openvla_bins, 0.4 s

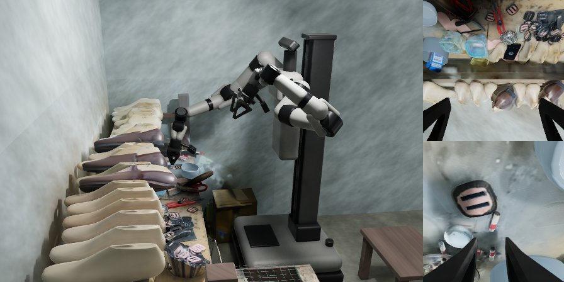R -200 106 2093, -17 89 43, -9 42 -90, 28. L 91 -114 1634, -57 78 26, 7 36 -93, 89. Camera 859, 0 -94 -34

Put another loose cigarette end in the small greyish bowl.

126 141 134 128 128 128 81 128 128 128 128 128 128 253
